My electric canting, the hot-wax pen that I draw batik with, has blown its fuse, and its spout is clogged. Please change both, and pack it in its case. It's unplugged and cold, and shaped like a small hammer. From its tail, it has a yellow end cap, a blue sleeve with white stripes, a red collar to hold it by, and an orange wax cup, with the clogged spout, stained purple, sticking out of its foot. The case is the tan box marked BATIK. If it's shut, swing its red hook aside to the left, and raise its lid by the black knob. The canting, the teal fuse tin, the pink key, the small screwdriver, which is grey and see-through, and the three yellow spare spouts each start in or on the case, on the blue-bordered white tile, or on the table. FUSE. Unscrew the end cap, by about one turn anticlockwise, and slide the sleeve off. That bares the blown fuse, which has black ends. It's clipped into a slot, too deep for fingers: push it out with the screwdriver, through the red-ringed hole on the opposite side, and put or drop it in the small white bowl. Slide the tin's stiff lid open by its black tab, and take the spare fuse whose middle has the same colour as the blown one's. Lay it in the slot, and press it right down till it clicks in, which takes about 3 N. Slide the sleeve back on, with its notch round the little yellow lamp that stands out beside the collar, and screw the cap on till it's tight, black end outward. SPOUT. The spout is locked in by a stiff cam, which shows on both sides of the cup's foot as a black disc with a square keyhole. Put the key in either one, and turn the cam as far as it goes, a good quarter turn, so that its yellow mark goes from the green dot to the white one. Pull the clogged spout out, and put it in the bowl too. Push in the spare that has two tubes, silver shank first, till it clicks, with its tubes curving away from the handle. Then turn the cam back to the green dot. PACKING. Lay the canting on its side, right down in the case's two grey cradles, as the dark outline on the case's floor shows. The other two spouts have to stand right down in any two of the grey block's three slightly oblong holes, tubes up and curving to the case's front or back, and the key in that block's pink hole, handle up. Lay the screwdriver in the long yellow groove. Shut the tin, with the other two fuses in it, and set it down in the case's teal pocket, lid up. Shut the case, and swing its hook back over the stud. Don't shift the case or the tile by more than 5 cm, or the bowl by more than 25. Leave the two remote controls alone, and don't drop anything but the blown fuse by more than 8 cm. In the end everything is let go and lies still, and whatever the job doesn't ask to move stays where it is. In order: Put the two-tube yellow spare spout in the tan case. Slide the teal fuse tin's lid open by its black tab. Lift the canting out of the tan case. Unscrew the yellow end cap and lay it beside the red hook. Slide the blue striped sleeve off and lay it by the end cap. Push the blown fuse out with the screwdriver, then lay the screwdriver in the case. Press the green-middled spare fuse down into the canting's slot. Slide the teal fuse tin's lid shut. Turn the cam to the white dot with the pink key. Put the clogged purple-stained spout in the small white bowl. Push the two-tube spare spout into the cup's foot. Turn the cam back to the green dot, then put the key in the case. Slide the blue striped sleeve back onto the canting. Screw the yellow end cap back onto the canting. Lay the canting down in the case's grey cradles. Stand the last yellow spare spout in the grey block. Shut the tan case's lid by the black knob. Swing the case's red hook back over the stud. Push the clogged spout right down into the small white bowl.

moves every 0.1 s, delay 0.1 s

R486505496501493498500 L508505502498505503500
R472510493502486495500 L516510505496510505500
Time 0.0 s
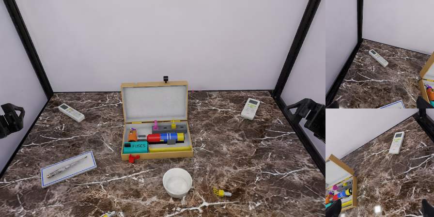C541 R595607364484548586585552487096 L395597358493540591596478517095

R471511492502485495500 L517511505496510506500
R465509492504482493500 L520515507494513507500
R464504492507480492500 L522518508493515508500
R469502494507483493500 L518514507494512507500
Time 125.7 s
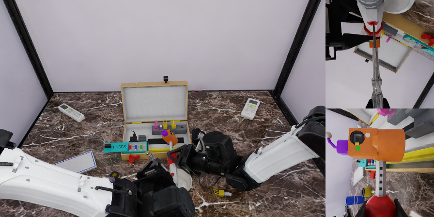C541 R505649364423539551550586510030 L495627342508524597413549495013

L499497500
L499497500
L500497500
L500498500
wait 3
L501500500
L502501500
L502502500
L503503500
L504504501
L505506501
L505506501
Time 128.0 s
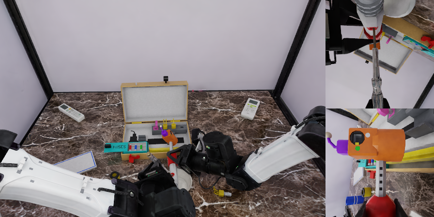C541 R506649364423539551550586510030 L496629342508524597413549495013

L501498500
hold
hold
hold
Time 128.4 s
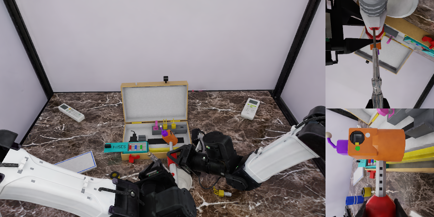C541 R505649364423539551550586510030 L497628342508524597413550495013

hold
L501502501
L502505501
L503508502
L504509502500501500490
L504506502
R498497501 L504508502
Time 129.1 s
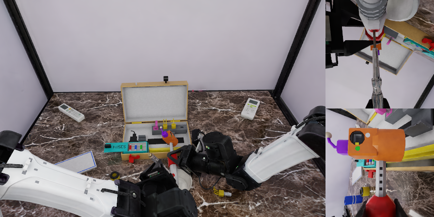C541 R506650364423540550551585509030 L497630342508523597413549496013

R498496501 L504511501
R498496500 L503511501
R498496500 L503510500
R498497500 L502508500
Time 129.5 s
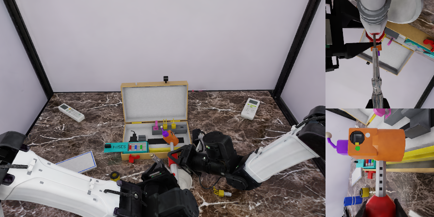C541 R506650364424540551551586510030 L498631343508523597413549496013

R498498499 L500505500
L500505500
L500505500
R499501498 L500505500
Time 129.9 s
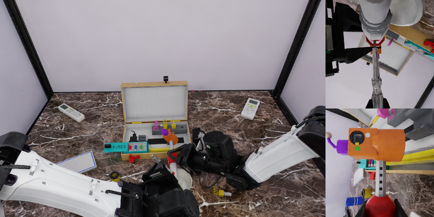C541 R506649364423538551550586511030 L499631343508523597413549496013

R499501499 L500505500
R499501499 L499504499
R499501499 L499503499
R500502499 L499502499
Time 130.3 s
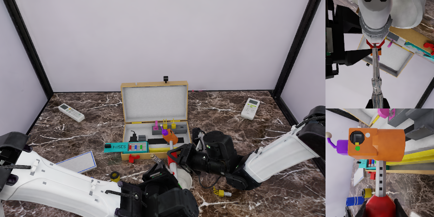C541 R506649364423538551550586511030 L499632343509524597414550496013

R500502499
R501502499
R501502500
R501502500
R501502500
R501502500
R501502500
R501502500
R501502500
R501502500
R501502500
R501502500
R501502500
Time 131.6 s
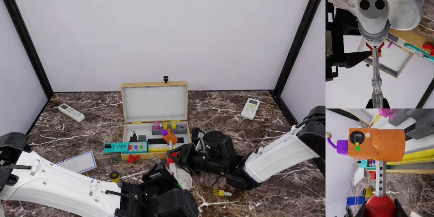C541 R505649364423538551549586511030 L499632343509524597413550496013

R501502500
R501502500 L497494500
R501502499 L494487500
L491481500500499501490
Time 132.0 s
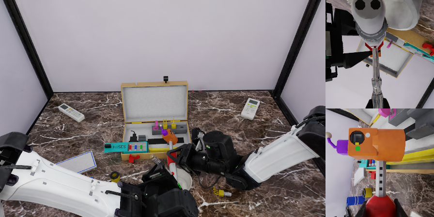C541 R505649364423538551550586511030 L498633343509524597413549496013

L488476499
L486471499
L485469499
L483470502496497497490
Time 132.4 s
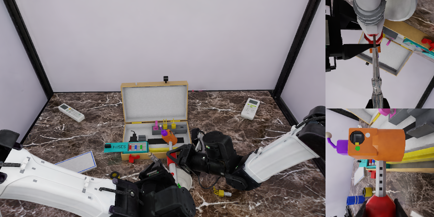C541 R505649364423538551549586511030 L496628343509525596413548495013

L481471505491494493490
L481477513486491489490
L483482520482489484490
R513492502501500499490 L484490522482489483490
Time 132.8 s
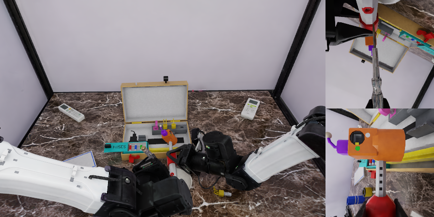C541 R505649364423538551549586510030 L492624345504533594415550486013

R524482504 L488495519482490484490
R534474504 L493497515484491484490
R529477505 L498493509488494485490
R527482501508494496490 L500497513486493484490
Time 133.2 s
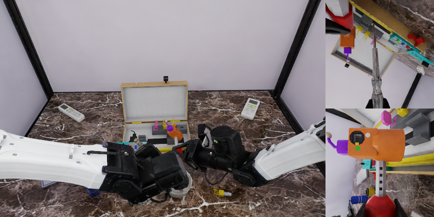C541 R513639366423535554548587511030 L488625351498547588422554470013

R526491495512488492490 L500501517484491483490
R527497491516484489490 L503502522481489480490
R527492492520482490490 L505506524479488479490
R521488490523480491490 L508513521478488480490
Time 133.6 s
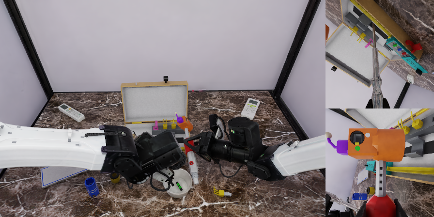C541 R521635367421533551551582526030 L486625358497559580433558454013

R519490488523479491490 L510517519477489481490
R518492485523479491490 L512517518477489481490
R519494484523479491490 L513516517477489480490
R519495481523478491490 L515515516477488480490
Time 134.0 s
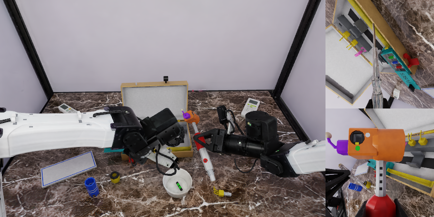C541 R528630366415528545550570551030 L487631365497575566447555436013

R519496480523478491490 L516515515477488479490
R519498478523478491490 L518515514477488479490
R519500475522478491490 L518515513477488480490
R519504473521478491490 L520514513477488480490
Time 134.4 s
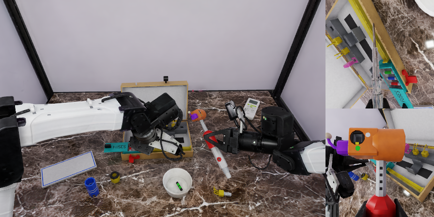C541 R535625363410524537544551574030 L490637371502587549463547420013

R518506472521478491490 L521513512477488480490
R518508470520478491490 L521514510477488479490
R518509469520478491490 L521514509477488480490
R519510467519477492490 L521513508477487479490
